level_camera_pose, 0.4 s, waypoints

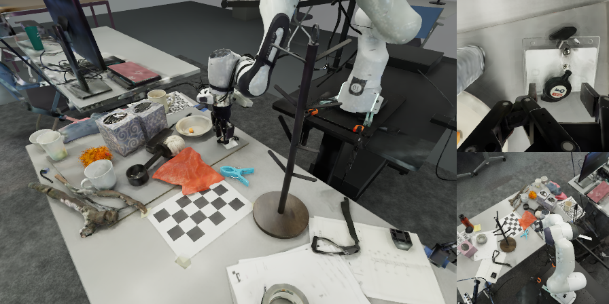R -24 623 845, 0 100 0, 52 0 -85, 54. Camera 657, 0 64 77, 100 0 0
R494656461500600500552500415054

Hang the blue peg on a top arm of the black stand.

R496639455505600500542498409087
